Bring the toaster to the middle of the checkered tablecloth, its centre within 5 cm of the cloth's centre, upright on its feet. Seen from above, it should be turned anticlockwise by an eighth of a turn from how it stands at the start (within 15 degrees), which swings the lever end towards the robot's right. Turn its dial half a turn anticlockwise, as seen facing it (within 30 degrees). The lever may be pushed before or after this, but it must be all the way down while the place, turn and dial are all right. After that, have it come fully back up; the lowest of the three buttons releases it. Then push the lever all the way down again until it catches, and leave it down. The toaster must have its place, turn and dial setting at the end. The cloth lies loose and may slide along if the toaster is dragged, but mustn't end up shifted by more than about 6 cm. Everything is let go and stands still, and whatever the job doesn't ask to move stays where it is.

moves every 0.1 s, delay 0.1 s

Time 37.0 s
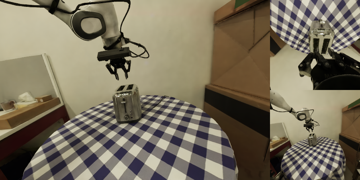C515 R480517398501594534400500504046e405412294

R500509512496500500500
R498506506497500500500
R497505502497500501500
R497505500497500501500
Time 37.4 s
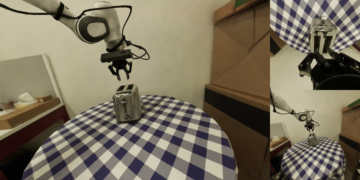C515 R481519402502594533400500505046e407417297

R497505499497500501500
R497505498497499501500
R497505499
R498503499
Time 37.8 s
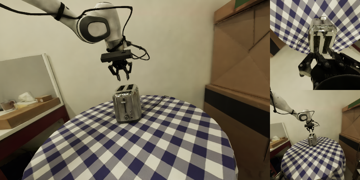C515 R480520402501595532400499504046e407418297

R499502500
hold
hold
hold
